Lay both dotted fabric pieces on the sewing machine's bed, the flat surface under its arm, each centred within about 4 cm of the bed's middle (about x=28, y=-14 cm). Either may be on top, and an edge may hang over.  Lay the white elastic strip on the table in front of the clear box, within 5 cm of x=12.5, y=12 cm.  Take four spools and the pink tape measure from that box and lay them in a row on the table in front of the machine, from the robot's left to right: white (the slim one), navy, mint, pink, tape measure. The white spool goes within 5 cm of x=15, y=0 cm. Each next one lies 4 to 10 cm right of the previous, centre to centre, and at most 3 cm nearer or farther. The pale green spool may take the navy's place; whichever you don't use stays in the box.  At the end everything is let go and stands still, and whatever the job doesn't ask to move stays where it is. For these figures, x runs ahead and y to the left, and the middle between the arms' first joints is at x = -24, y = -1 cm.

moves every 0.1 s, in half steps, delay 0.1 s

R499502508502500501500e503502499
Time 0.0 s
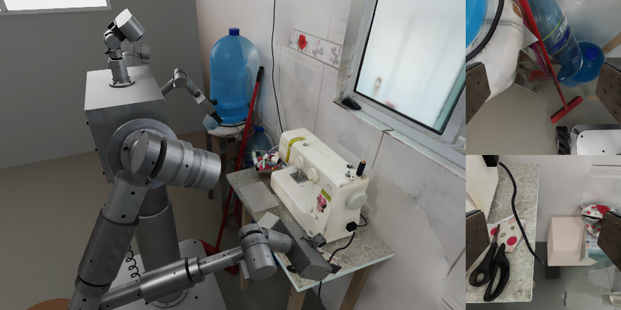C535 R565673367573563527536499407078e427648316 L480672573553582520537499407078e371664536

R493506532507498505500e510506496 L499500491
R490508563512494507500e525516497 L499500491
R486510594518492509500e536522497 L498500495
R475514619523490514500e549530496
R465514639523488518500e562534497
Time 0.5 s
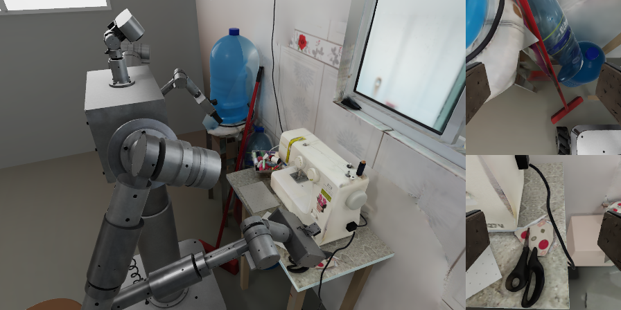C535 R563675383568564537539512409078e433652317 L480672573553582520537499407078e371664536

R451514653522486520500e575538500
R440512659520482521500e583538503
R425514657514482523500e594538508
R414514648510484523500e604534510
R408518635505484519500e609528514
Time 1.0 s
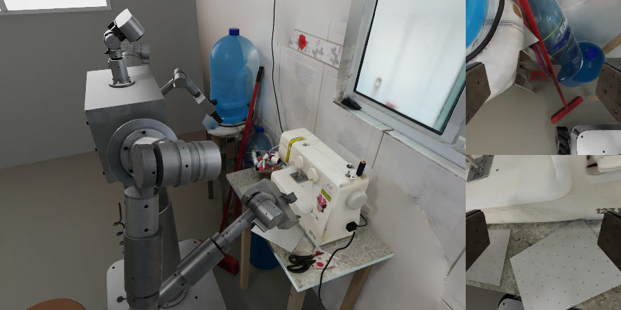C535 R549678420550567556544536418078e451661318 L480672573553582520537499407078e371664536

R405526617500484517500e614522518
R410534595494488515500e618516522
R419540573489492511500e621508527
R435544549485496505500e620500529
R453548531484500498500e617492530
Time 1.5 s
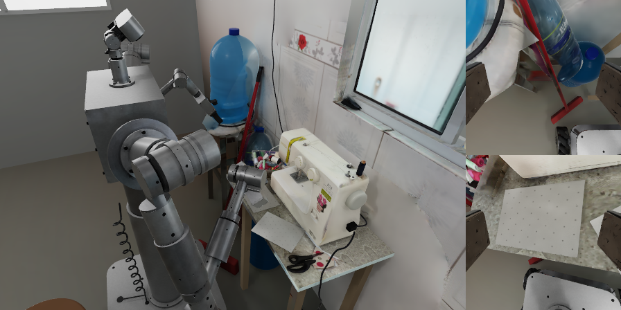C535 R523687451531575558545542421078e484666325 L480672573553582520537499407078e371664536

R475550514483504493500e612484533
R497548501483506489500e606478532
R514542493486508486500e597472531
R527536487489512485500e587470529
R537528483490512483500e575470528
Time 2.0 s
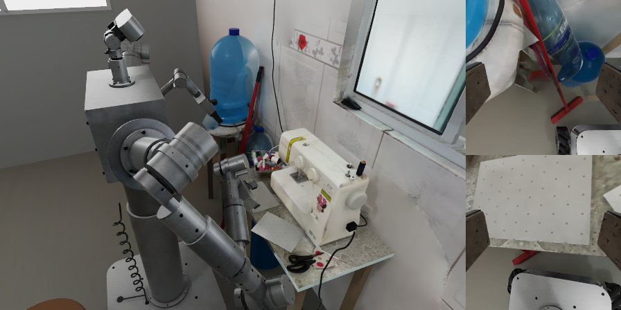C535 R520699453540580545542528414078e511662334 L480672573553582520537499407078e371664536

R542520482492510482500e562470523
R538514485495510485500e549474518
R531510487497508490500e536480512
R519506490499504493500e520488504
R507506492e507496499
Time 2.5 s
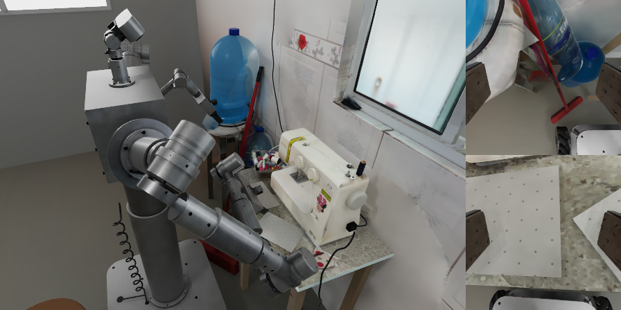C535 R528703450553576537538518409078e525656340 L480672573553582520537499407078e371664536

R500504496
R500504496
R500504496
R500504496
R500504496
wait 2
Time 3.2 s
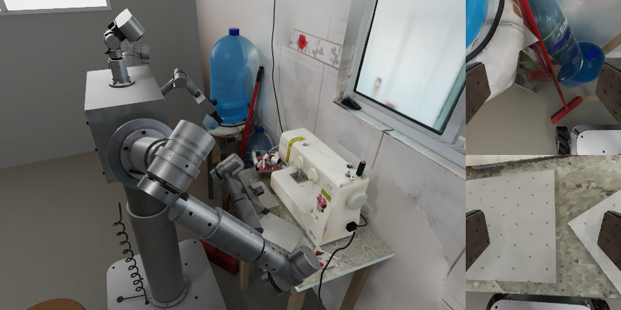C535 R529703450554575537537518409078e526655340 L480672573553582520537499407078e371664536

L506500496e504500502
L518500482496500498500e510502506
L534502464493502495500e518504514
L550502445493504495500e527506519
L562502428491504496500e541508527
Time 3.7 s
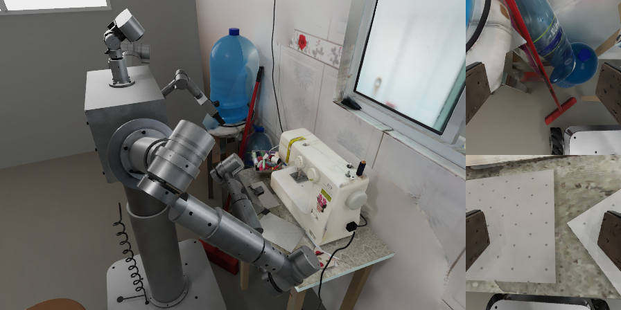C535 R529703450554575537537518409078e526655340 L485672568555582517536495407078e373664538

L572502413489506495500e550508531
L574502398489506495500e556508533
L573504385489506495500e559506535
L568506376489506495500e565502537
L559510371491504496500e569500537
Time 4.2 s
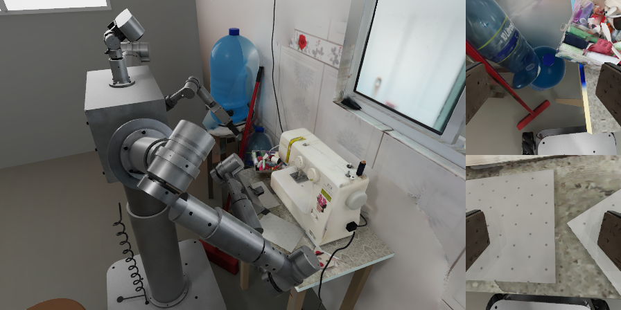C535 R529703450554575537537518409078e526655340 L503674541558581505533483407078e387666546

L551514370494504498500e576496535
L541520374496504498500e581492535
L529526380e579488534
L519532389e579486530
L512538401e577482527
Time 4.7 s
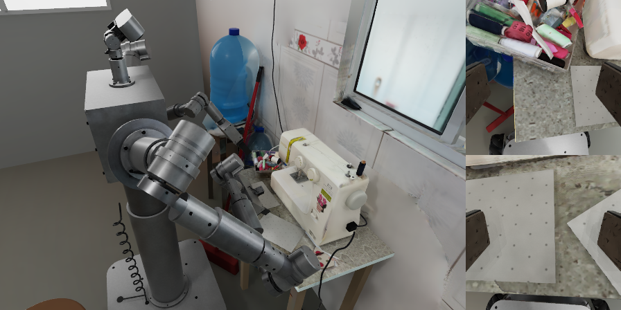C535 R529703450554575537537518409078e526655340 L514680508559581500531477408078e407664555

L505544418503500497500e573478528
L501548434506498496500e570476524
L499552450508496497500e568474519
L499550465509496495500e562474517
L500546478507496494500e554476516
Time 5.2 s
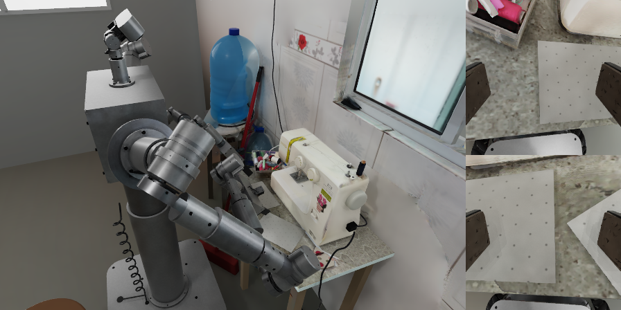C535 R529703450554575537537518409078e526655340 L515693489561579504534479408078e425659561

L502542490507496494500e547476513
L503536497507496494500e542480508
L504528500506496496500e533482505
L504520502504498495500e523488503
L501512503e514492503
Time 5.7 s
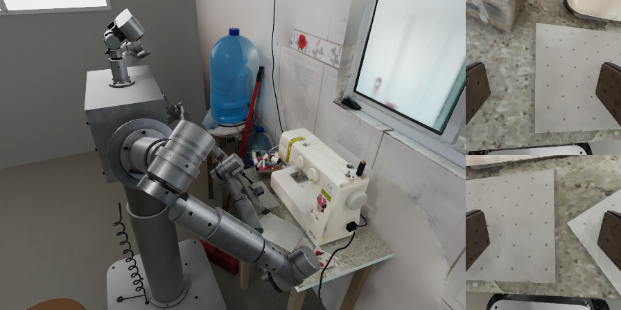C535 R529703450554575537537518409078e526655340 L515702487564576511536482409078e435654563

L501504503e506496502
hold
hold
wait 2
R499502497499498502460 L495500496500498500460
R500504494499498502460 L491498494500496500460
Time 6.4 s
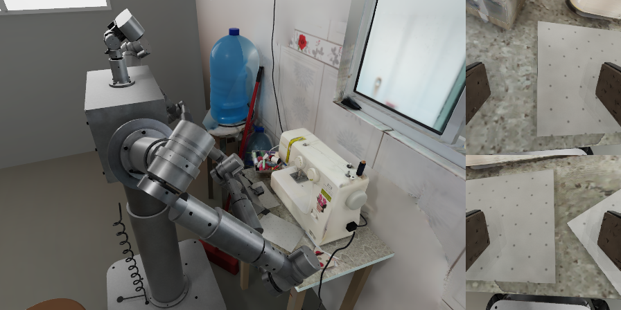C535 R530703450554575537537518409069e526655340 L515703487565575512537482409069e437653564

R502510496500498500468 L495506496500498500467
R500514500500500500485 L499514497500500500484
R500518500500500500494 L500518500500500500494
R500518500 L500518500
R501514498 L500516500
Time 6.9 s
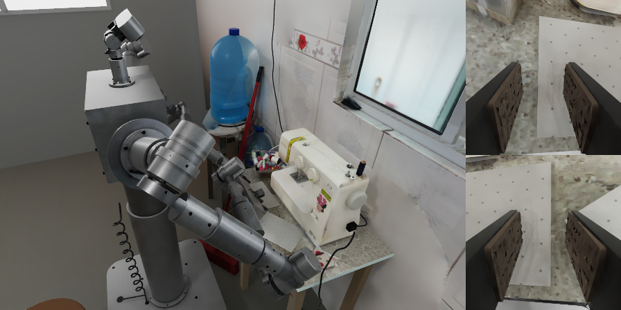C535 R530706449554576537538518409030e526655338 L515705487565575513537482409029e437653563

R500510500e485508494 L500512500
R500506500500500500471e487508495 L500506500500500500471
R498504499500500500471 L500500500500500500471
R500500500500500500489 L500500500500500500490
R500500500500500500493 L499500502500500500492
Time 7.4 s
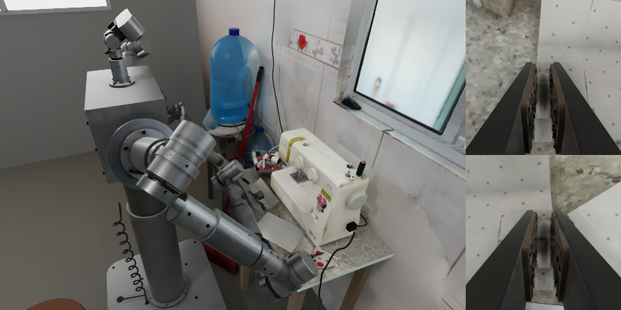C535 R530708449554575538539518410008e524656337 L515707486566575512537482409008e436654563

R500500500500500500493 L498500499500500500492
R501500498500500500493 L498500499500500500492
R495492496 L495492496494500498492
R489484495 L492484493487500495492
R485480494 L489482491483500493492
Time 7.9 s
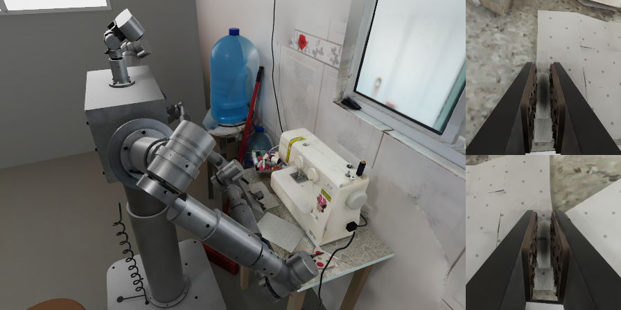C535 R529707449554575538539517409008e524656337 L514706485566574510537479410008e435654564

R484480496501502498493 L489484489483500493492
R486482498 L490484487482502491492
R485482500502500496493 L491484485481502488492
R488482497 L493486486485500490492
R488482497502500496493 L493484484487500490492
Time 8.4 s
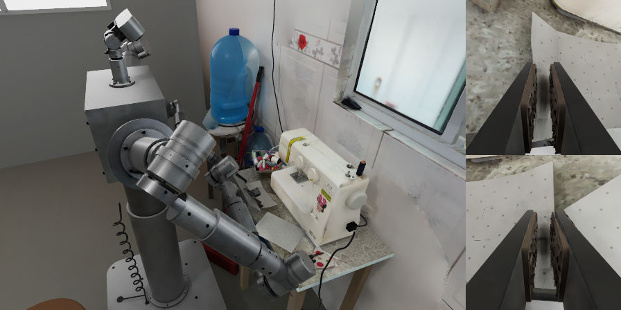C535 R526702447556574537538517409008e523657338 L512702482573569498534461414008e429654569

R493480495502500494493e487508499 L497480486490502492492
R496478494e488506497 L498480488496502494492
R499478493500500496493 L500478489499500493492
R501476492500500494493 L500476489499500493492
R501476492 L502476490
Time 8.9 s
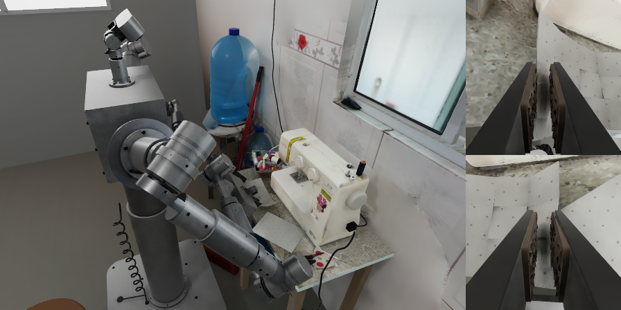C535 R524698445559572537538516409008e521658338 L512697479577563494530455416008e426654571

R501476492500500496493 L502478490500500496492
R502486496 L500486494
L501496498
hold
hold
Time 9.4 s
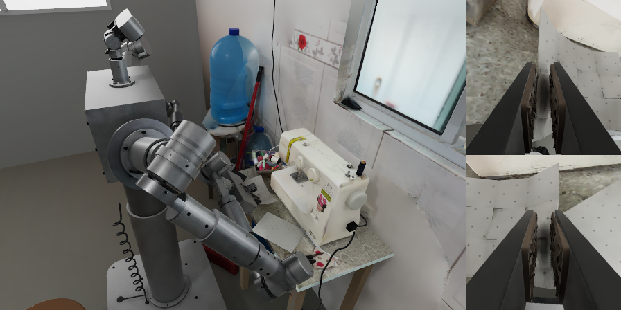C535 R524694444560571538539515409008e522657338 L512694478579561494529453417008e427655569

hold
R502490494 L502488494
R506480490501500498493 L505478489501500498492
R508482490 L506482490
R508482490500500496493 L506482490501498498492
R509478489 L507478488
R506482491 L505482487501500498492
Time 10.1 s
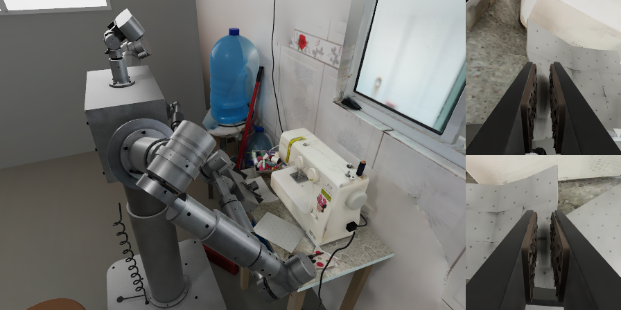C535 R525690442561569538539515409008e523657337 L512690476579561494529454416008e429655567

R506482490501500498493 L507482488502500496492
R509478489500498496493 L507478488
R508482490 L506482490
R507482492 L506482490501500498492
R509480489501500498493 L510478487502498496492
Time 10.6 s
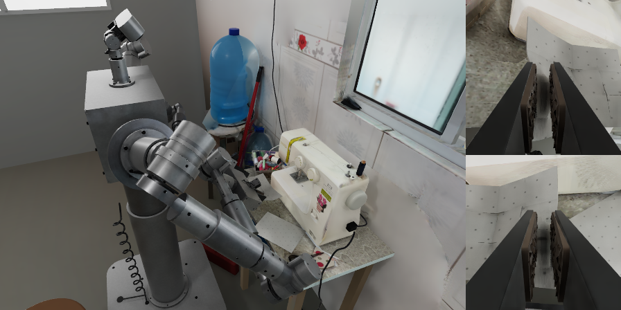C535 R528684439563567538540513410008e525655335 L514685472581559495529454416008e432656563

R508482490 L507482488
R510482491500498496493 L507482488502500496492
R513480488 L510480487
R511484489 L509484489501498498492
R513486490502498496493 L512486487502498496492
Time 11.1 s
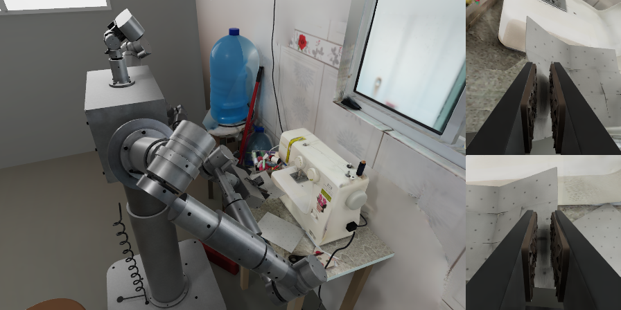C535 R530680437564566539542512410008e527653333 L516680469582557496528454416008e435656559

R516484487500498494493 L515484484502498496492
R513488488 L512486487
R515488491502498496493 L512488487502498496492
R520488489502496496493 L514488486502496494492
R518490488 L512488487
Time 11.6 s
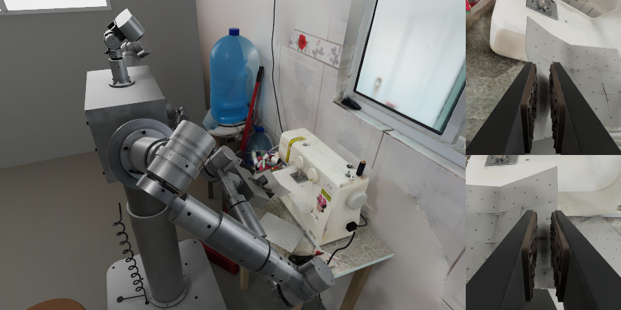C535 R534676434566563541544511411008e530650329 L520676466584554499529454416008e438656553

R519492490502498496493 L516492487502496496492
R523492490502496494493 L521492487502496496492
R519494490 L515492489
R520496493499498497493 L516494493501498498492
R525496497500498496493 L522496494502496496492
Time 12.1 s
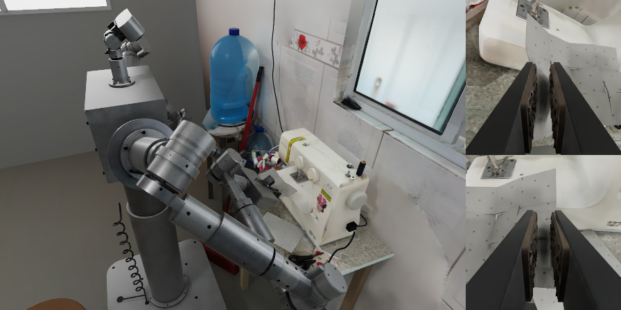C535 R539674432567560543547511412008e533646323 L524674463585552502530455416008e442656548

R522496498 L519496495
R522498500501498498493 L519496497501498498492
R527498502 L523498501
R523498501 L519498501501498498492
R521498502501498498493 L520498504
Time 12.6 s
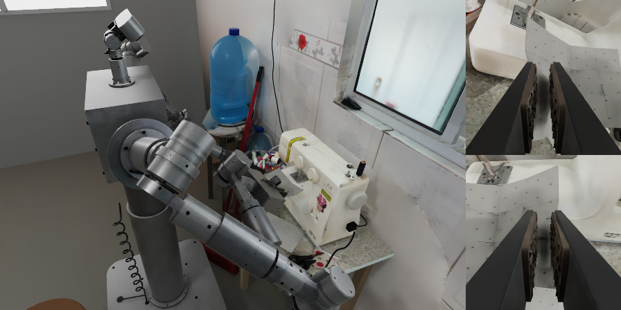C535 R544673432568559544548510413008e535643319 L529674463586550504531455416008e444655546

R524500505 L524500503
R522500505 L520500504501500498492
R521500506 L519500508
R524502510499498497493 L522500509
R520500508 L519500508
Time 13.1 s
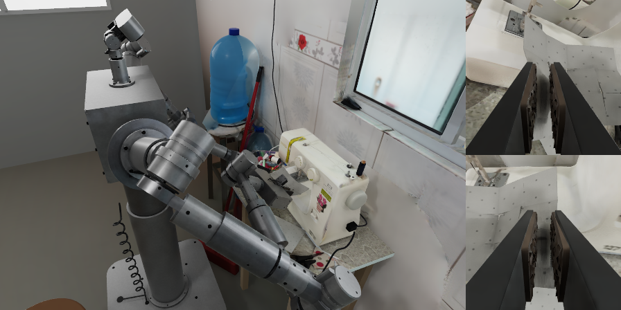C535 R551673433568558545549510414008e537640317 L534673463587549505530455416008e446654545

R520502508 L519502508501498498492
R524502510 L524504510
R519502506 L520502508
R519504506 L518502509
R523506507503500499493 L521506511
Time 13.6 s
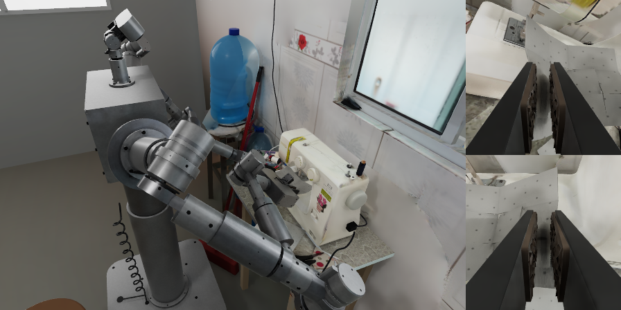C535 R556674435568558545550509414008e538638317 L540674466587549506531455416008e447653547

R519504506 L517506511503500499492
R517508505 L515510510
R519514506503500499493 L518514514503500499492
R516512502 L514512512
R512514498505502498493 L509514510503500497492
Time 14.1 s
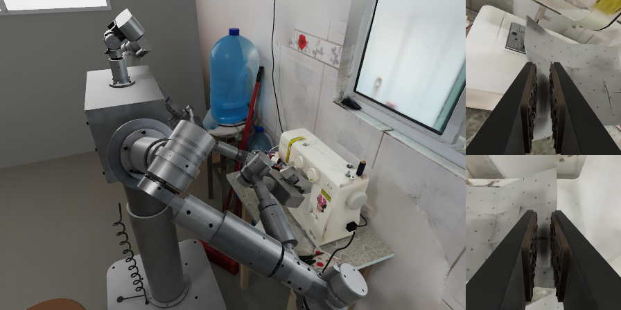C535 R561675437568556547550511414008e539638316 L544677469588548507531456416008e448652549

R512520498507502499493 L508520512
R509518499 L506518511503502499492
R507516499504500500493 L505518509503502497492
R507520499507502499493 L505522509503502497492
R506520496 L504522510
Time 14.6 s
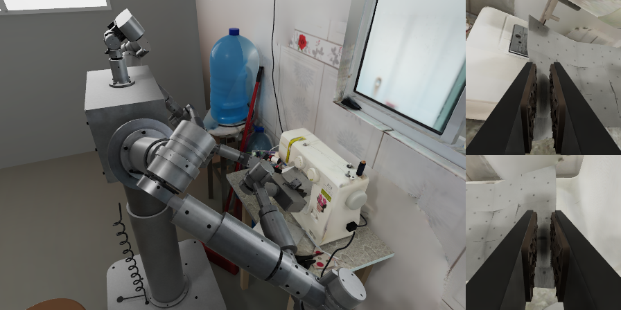C535 R563679438569553549550514414008e537638314 L547679471589545507528457414008e448651551

R500510500500500500514 L502510505503500499514
R498502504500500500512 L499502502502500501512
R498498506502500501505
R498498504 L500498500
R494490500 L494490498
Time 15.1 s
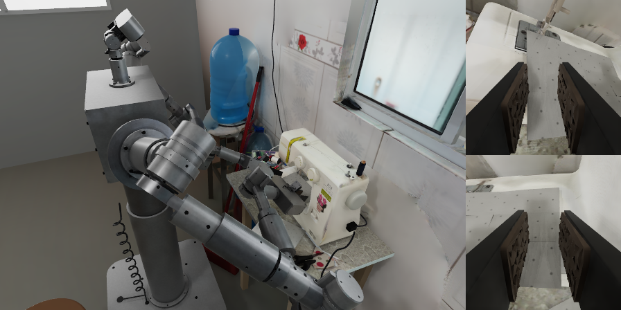C535 R564681438570552549549515414021e536639313 L547683472589545507528458414021e448651552

R487484495 L487484495
R483482493 L482482491
R481482492 L480482490
R485486494 L485486494
R483488493500500500507 L485488494500500500507
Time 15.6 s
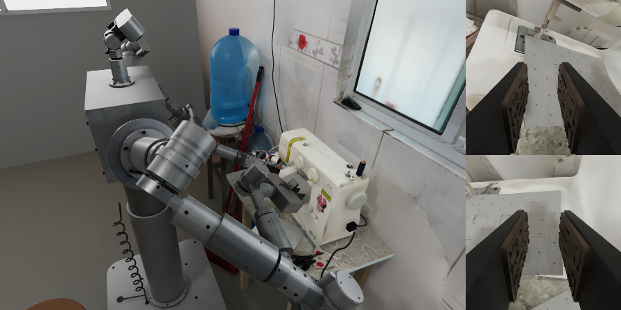C535 R560678437570552549549515414021e536639313 L544678471589545508528458414021e447651551

R480486492500500500507 L480488492500500500507
R481488492 L481488492
R493494497 L491494496
hold
hold
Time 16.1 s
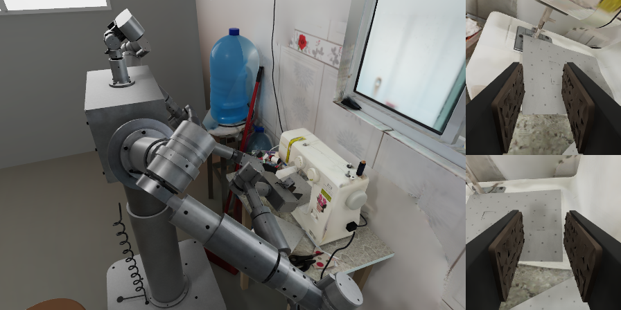C535 R557675435570552549549515414027e535639312 L541676470589545508528458414027e447652550

hold
R498502499e498502499
R497508497495498502500e493506497
R493516495491496505500e483510493
R488524493490494509500e477516488
R485530490487492510500e469518485
R482534486487490512500e462522482
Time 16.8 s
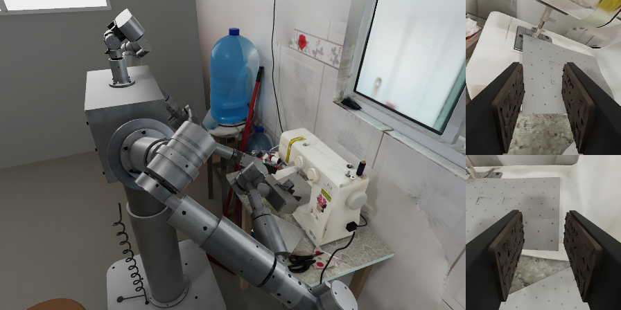C535 R556678434567557548552511415027e533641311 L541676470589545508528458414027e447652550

R480536485486488514500e454524481
R478536485485488516500e449526481
R477534482486486518500e446524480
R478532480489484517500e439522475
R480528479491484516500e435520474
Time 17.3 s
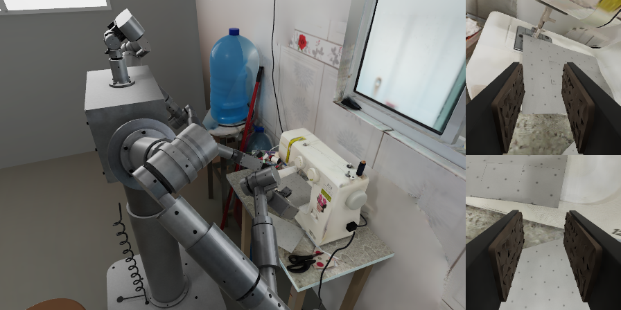C535 R551687430553571547561506421027e521647305 L541676470589545508528458414027e447652550

R481524477493484517500e433518475
R486520475498484514500e431514474
R492516473501484513500e430510471
R498512469502486512500e432508477
R502506468503488508500e433504479
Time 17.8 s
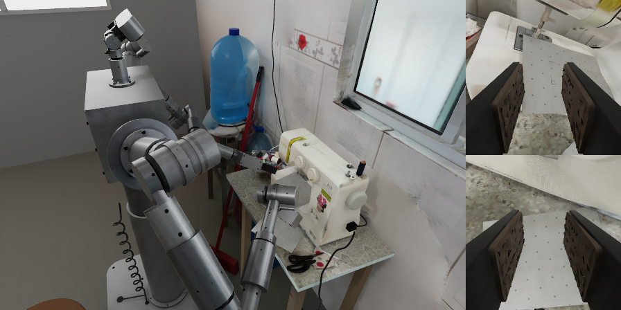C535 R547692423534579551574511433027e502651298 L541676470589545508528458414027e447652550

R507502466505490504500e437502479
R512500466506492502500e441498480
R514498465506494502500e444498484
R514496465506496500500e450496486
R513496469506496500500e456494486
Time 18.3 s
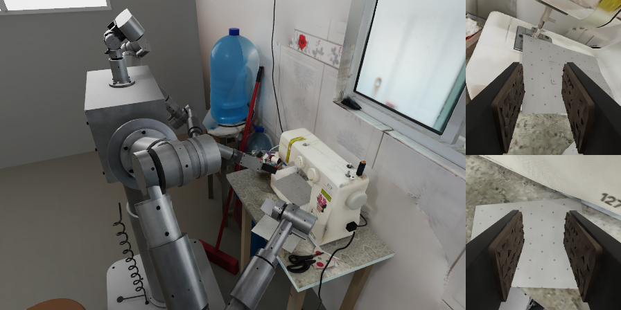C535 R550692415527577557579516441027e487651293 L541676470589545508528458414027e447652550

R511498472e465496490
R511498479503500499500e474496494
R505500487e483496495
R500502496e493498497
R500500500
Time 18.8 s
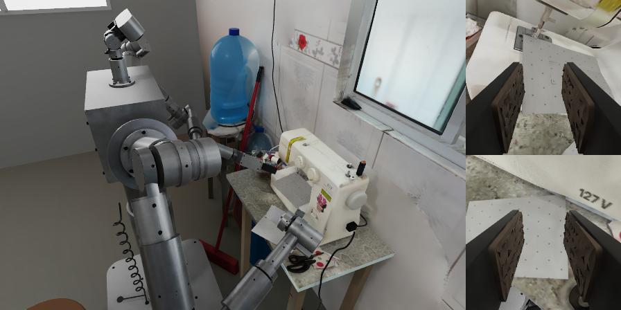C535 R552691410527576560580517443028e479650291 L541676470589545508528458414027e447652550

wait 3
R509522495e491502501
R522564483e477506508
R524572479e472508510
R509538489e484504507
R500508500
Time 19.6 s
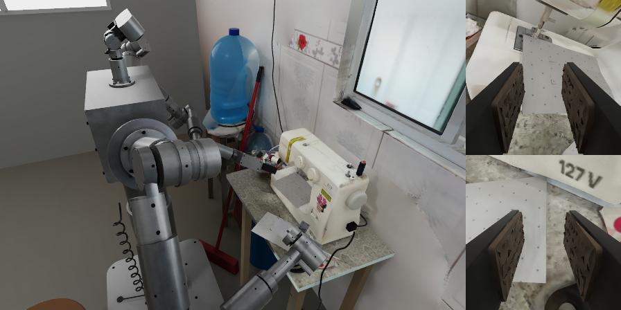C535 R557702406527576559580516442028e476651292 L541676470589545508528458414027e447652550

hold
hold
hold
L501508492501500503500e506498496
L499530470503502510500e522492477
L497554443502504520500e540482456
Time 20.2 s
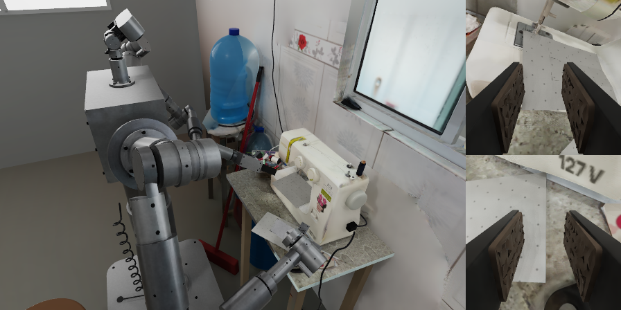C535 R557703406527576559580517442028e476651293 L540678468588547508529460413027e448651548

L493566422505506526500e552474435
L486570412508504529500e558466420
L478568416509502530500e555458412
L473556424510502528500e548456414
L473544439510500523500e538458423
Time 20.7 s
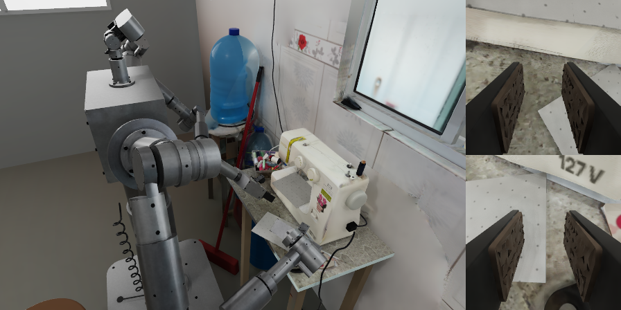C535 R557703406527576559580517442028e476651293 L536697449573568509536474410027e460644531

L478530454508500518500e526466437
L485516472506500511500e514478460
L494504489e505492483
L499500497
hold
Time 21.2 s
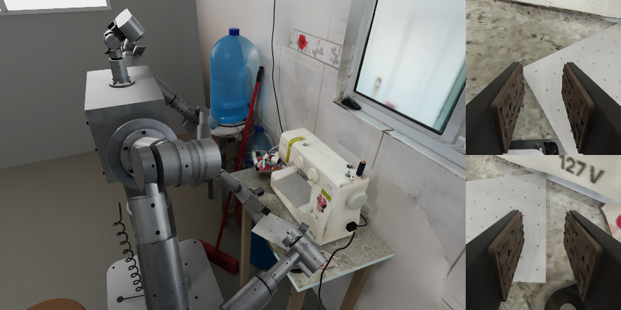C535 R557703406527576559580517442028e475651293 L532703441564575513539482410027e466638520

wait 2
R496510500
R490520503
R490516503
R496516500
R500518500
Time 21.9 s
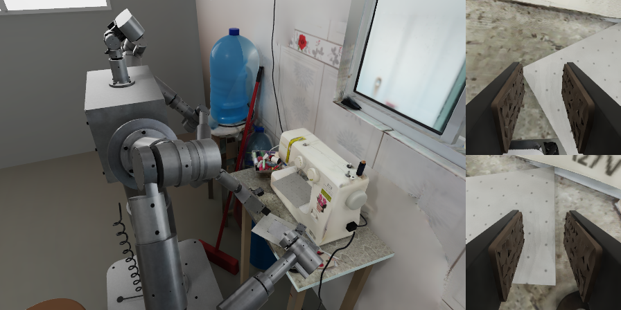C535 R555705407527575560580517443028e474652293 L532703441564575513539482410027e466638520

R500516500
R500510500
R500504500500502500473
R499502502500502500473
R499502502500500500491
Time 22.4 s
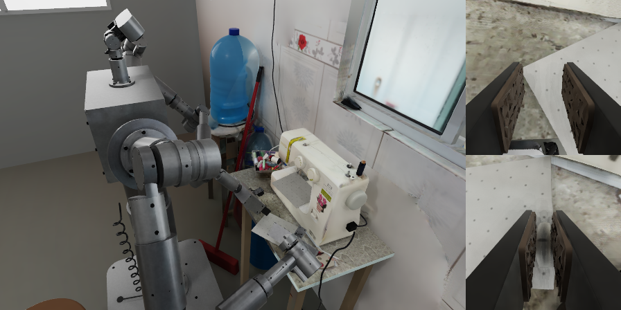C535 R555708407527575560580517442009e473652294 L532703441564575513539482410027e466638520

R500500500500500500493
R500500500500500500493
R500500500500500500493
R499500502500506500493
R496498505500514500493
R493498506500516500493
R491500505500516500493
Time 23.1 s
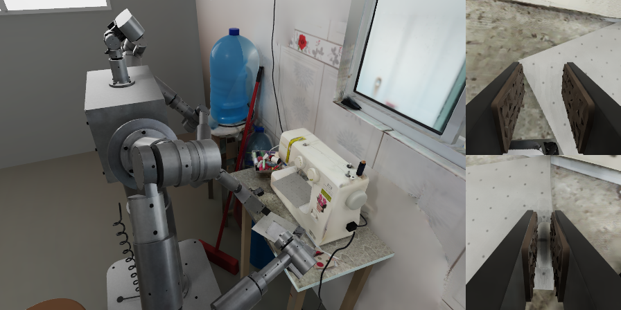C535 R555708408530575558576517438008e471653295 L532703441564575513539482410027e466638520

R491500501500520500493
R490500498500524500493
R486500497500524500493
R487500495500520500493
R487500495500518500493
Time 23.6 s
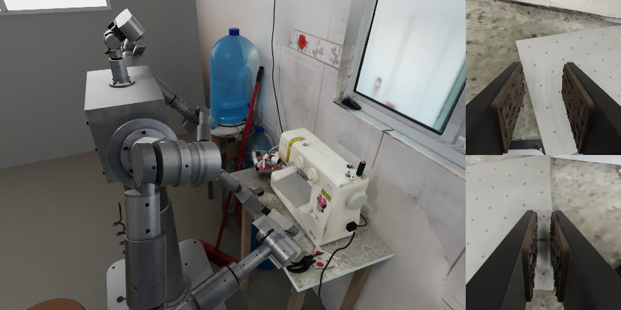C535 R551708408541576551562517424008e457656303 L532703441564575513539482410027e466638520

R493500497500512500493
R493500497500510500493
R493500495500510500493
R491500496500510500493
R493500497500510500493
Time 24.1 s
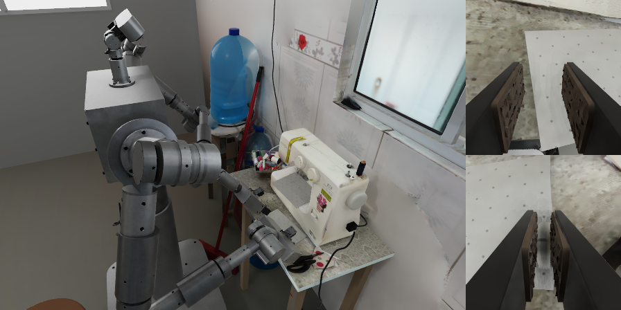C535 R550708406547576546554517417008e448656309 L532703441564575513539482410027e466638520

R493500497502508501493
R494500498500508500493
R497502497
R494500498500504500493
R494500498500506500493
